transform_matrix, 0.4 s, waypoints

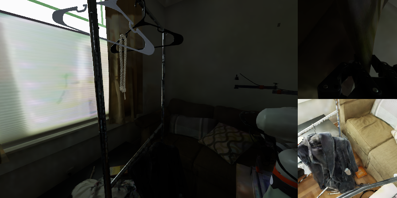R 0 -864 239, 59 -81 -4, 38 23 90, 32. Camera 198 589 824, 59 -79 -19, -80 -60 0
matrix: 0.717 0.378 0.586 0.000 0.538 0.234 -0.810 -0.864 -0.443 0.896 -0.035 0.239; gripper: 0.032

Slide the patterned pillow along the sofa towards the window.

matrix: 0.716 0.375 0.588 -0.001 0.541 0.233 -0.808 -0.863 -0.440 0.897 -0.036 0.239; gripper: 0.000
